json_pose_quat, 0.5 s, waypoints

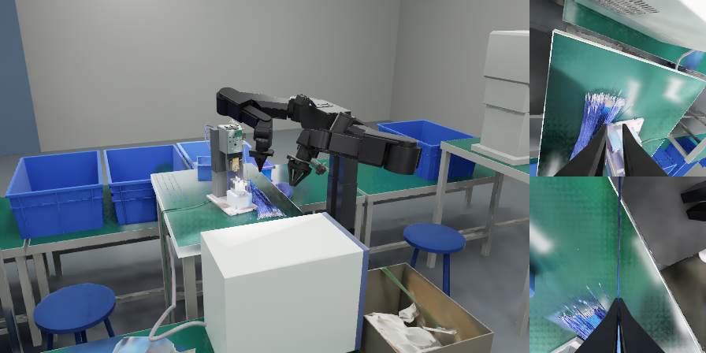R 254 -90 60, 7 -2 -100, -85 52 -7, 1. L 276 333 150, 38 1 -93, 86 35 36, 15. Camera 891 1754 739, -32 -88 -34, -94 34 0
{"right": {"position": [0.254, -0.090, 0.060], "rotation": [0.028, -0.488, 0.872, -0.027], "gripper": 0.001}, "left": {"position": [0.276, 0.333, 0.150], "rotation": [0.156, 0.557, 0.808, 0.114], "gripper": 0.015}}

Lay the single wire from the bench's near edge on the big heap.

{"right": {"position": [0.254, -0.063, 0.069], "rotation": [0.054, -0.319, 0.946, -0.018], "gripper": 0.000}}
